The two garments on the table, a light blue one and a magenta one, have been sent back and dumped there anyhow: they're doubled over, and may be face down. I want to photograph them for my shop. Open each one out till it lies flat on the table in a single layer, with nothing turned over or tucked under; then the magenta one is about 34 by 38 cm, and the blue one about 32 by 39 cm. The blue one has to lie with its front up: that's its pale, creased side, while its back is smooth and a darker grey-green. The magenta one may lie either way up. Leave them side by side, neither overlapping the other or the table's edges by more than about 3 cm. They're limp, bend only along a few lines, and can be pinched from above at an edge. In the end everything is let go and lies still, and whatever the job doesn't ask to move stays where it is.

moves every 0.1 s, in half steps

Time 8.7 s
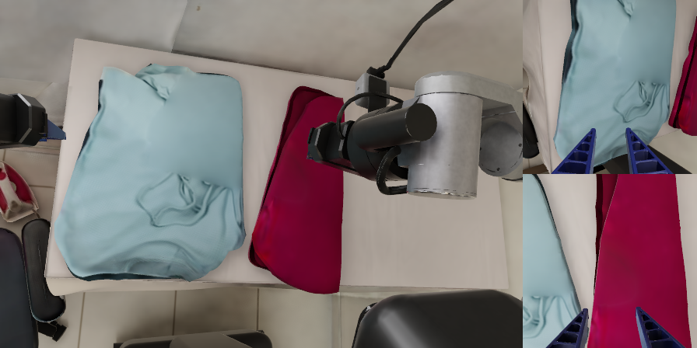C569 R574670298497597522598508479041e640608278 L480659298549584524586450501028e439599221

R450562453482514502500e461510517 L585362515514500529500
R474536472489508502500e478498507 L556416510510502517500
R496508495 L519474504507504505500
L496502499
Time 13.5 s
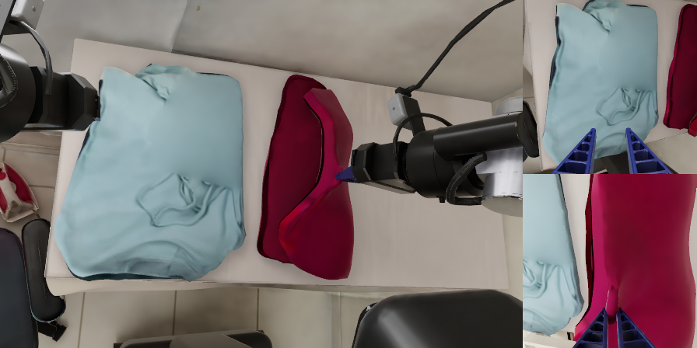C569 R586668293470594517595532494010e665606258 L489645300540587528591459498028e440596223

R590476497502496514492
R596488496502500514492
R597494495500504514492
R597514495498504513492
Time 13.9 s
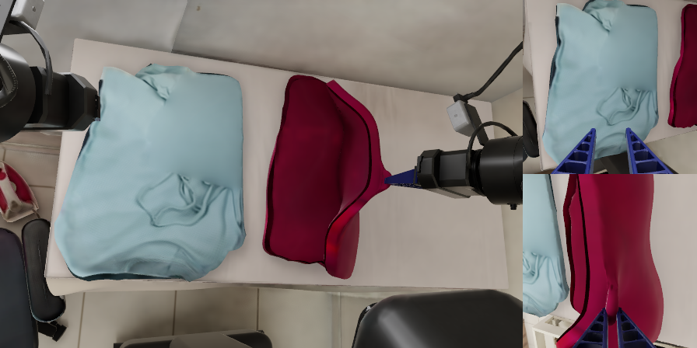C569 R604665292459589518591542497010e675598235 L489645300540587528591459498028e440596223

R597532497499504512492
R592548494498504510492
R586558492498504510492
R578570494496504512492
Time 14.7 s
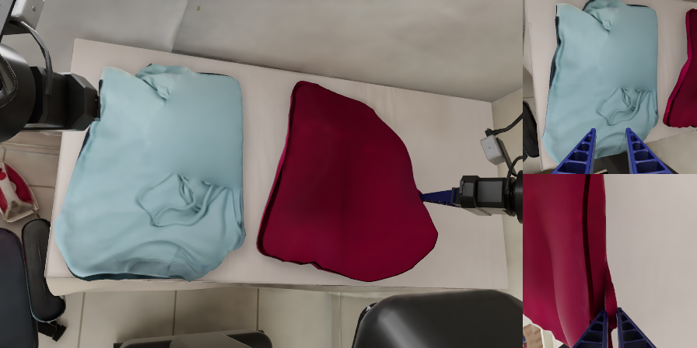C569 R634690291445581519583556497010e677596226 L489645300540587528591459498028e440596223

R533562494497502505492
R529546496
R529536496
R517518497
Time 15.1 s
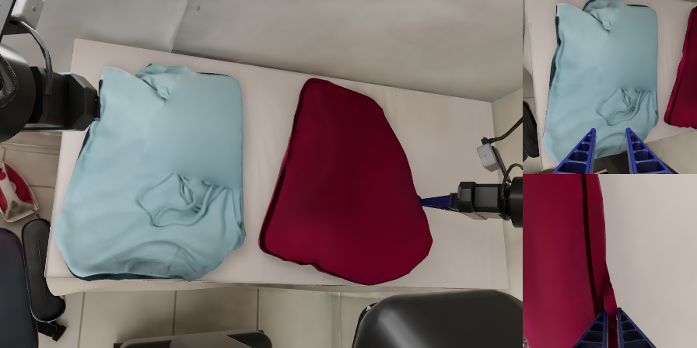C569 R639699290444581519582557496010e678601229 L489645300540587528591459498028e440596223

R505508496
hold
hold
R500502497500500500520
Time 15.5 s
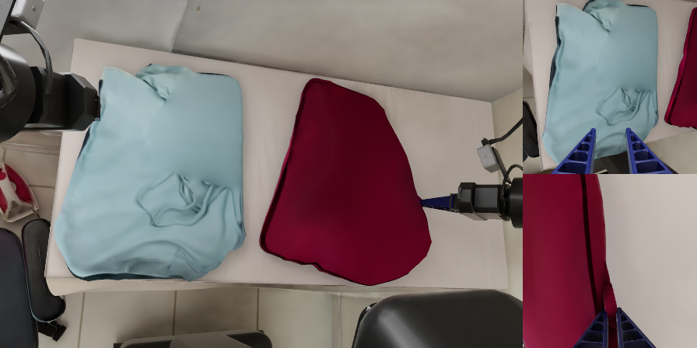C569 R639699290444581519582557496012e678601229 L489645300540587528591459498028e440596223

R500502497500500500520
R500500497499500502514
hold
hold
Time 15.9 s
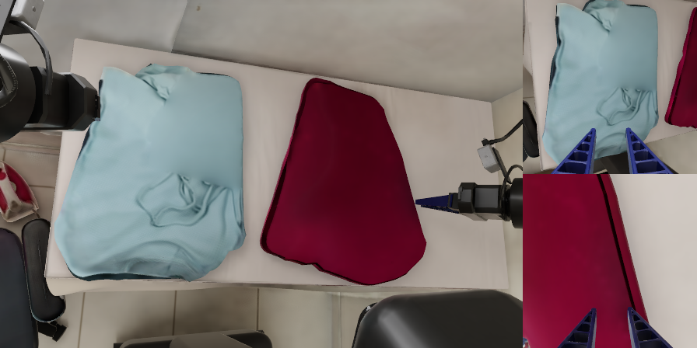C569 R639699290444581519582558496028e678601229 L489645300540587528591459498028e440596223

hold
hold
R500490500
R500480500
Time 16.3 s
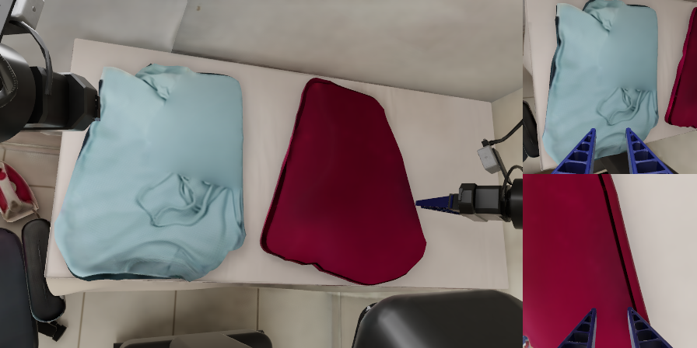C569 R640698289444581519581558496028e678600228 L489645300540587528591459498028e440596223

R503446502
R505420503
R499408509505500489500
R489406509506500477500
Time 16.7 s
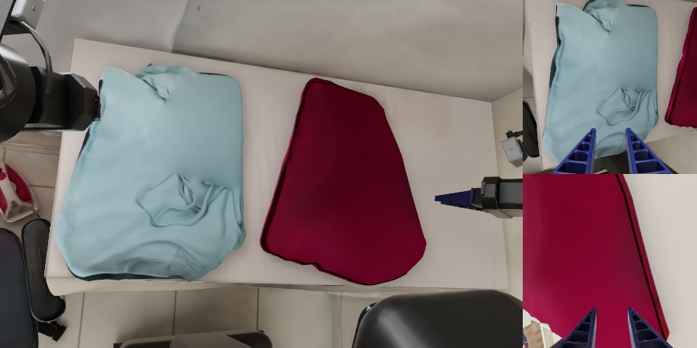C569 R640683290449584520585553494028e677594223 L489645300540587528591459498028e440596223

R468398514508498474500
R457398519511498474500
R440396526511496474500
R429394531510498472500
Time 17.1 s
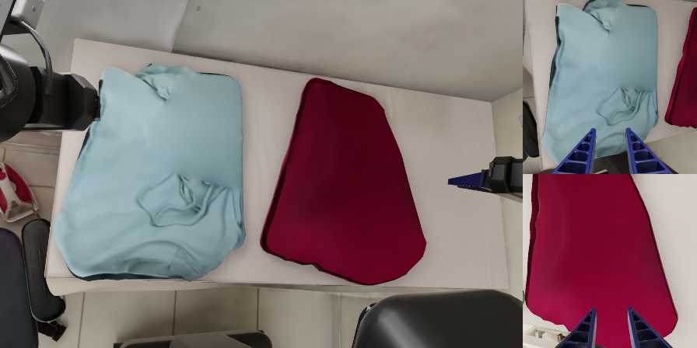C569 R632663294468592524594534495028e675590221 L489645300540587528591459498028e440596223

R411388536511496474500
R404384540511496474500
R437426527509494487500
R472470512507494500500
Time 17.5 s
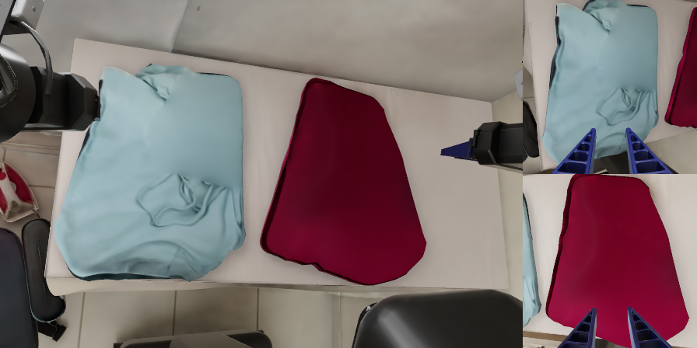C569 R617646299480594528598521498028e674599241 L489645300540587528591459498028e440596223

R502496501
hold
hold
hold
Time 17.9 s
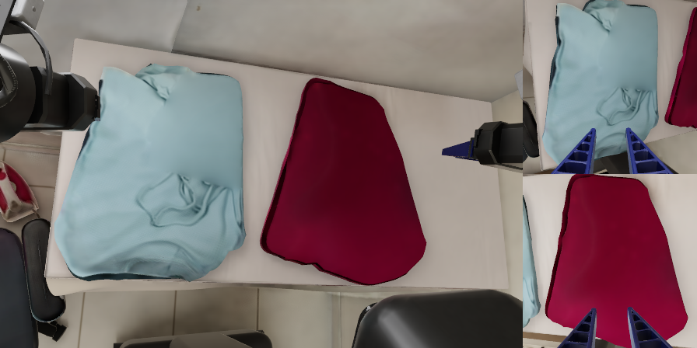C569 R618646299481594528598521498028e674599241 L489645300540587528591459498028e440596223

hold
hold
hold
hold
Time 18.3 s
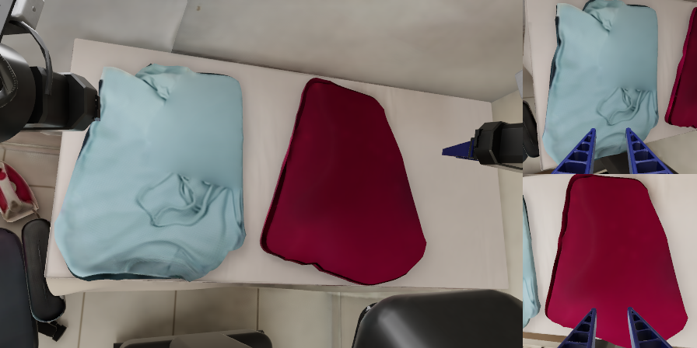C569 R618646299481594528598521498028e674599241 L489645300540587528591459498028e440596223

hold
hold
hold
hold
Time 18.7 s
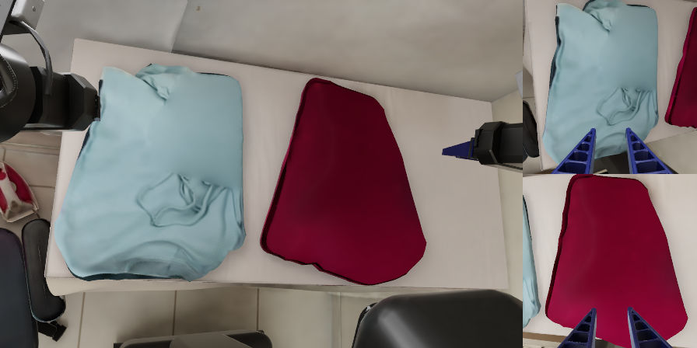C569 R618646299481594528598521498028e674599241 L489645300540587528591459498028e440596223

done
